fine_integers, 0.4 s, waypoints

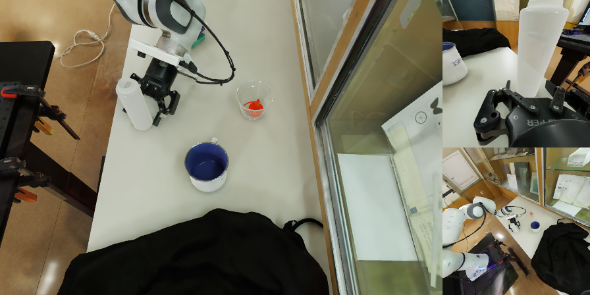R 448 40 25, -47 -80 -36, -86 50 1, 88. Camera 643 -399 697, 2 45 -89, 100 -6 -1
44848,4046,2475,10032,-17316,6768,8766

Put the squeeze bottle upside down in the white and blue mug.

44872,4103,2541,10070,-17285,6840,8775
